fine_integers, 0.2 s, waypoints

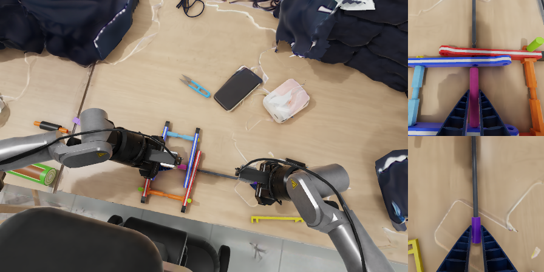R 286 -252 18, -2 34 -94, 100 4 0, 14. L 273 7 16, 3 -59 -81, -100 -5 1, 14. Camera 189 -120 911, 21 6 -98, 26 -97 0
28577,-25214,1809,-19797,-20695,-3493,1370,27335,724,1567,19135,-18095,6200,1368

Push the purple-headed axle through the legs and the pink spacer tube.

28645,-24693,1891,-19733,-20676,-3562,0,27321,687,1586,19144,-18097,6194,0
